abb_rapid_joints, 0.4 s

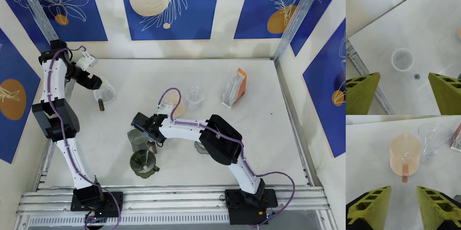R joints 60 124 91 -41 49 68, 341 24 75, 73 -23 -64, -27 -96 4, 49. L joints 14 126 124 -70 23 48, 497 362 173, 38 -30 -87, -60 -80 2, 92. Camera -170 3 967, 51 -1 -86, -2 -100 -1
T_ROB_R: MoveAbsJ [60.0,124.4,90.6,-40.6,48.6,68.0], vmax, fine, tool0;
T_ROB_R: g_MoveTo 48.6;
T_ROB_L: MoveAbsJ [14.1,125.9,124.2,-69.6,22.5,47.5], vmax, fine, tool0;
T_ROB_L: g_MoveTo 91.9;

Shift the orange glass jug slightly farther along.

T_ROB_R: MoveAbsJ [57.6,125.9,87.9,-32.0,50.8,64.5], vmax, fine, tool0;
T_ROB_R: g_MoveTo 47.7;
T_ROB_L: MoveAbsJ [14.1,125.9,124.2,-69.5,22.5,47.5], vmax, fine, tool0;
T_ROB_L: g_MoveTo 92.8;
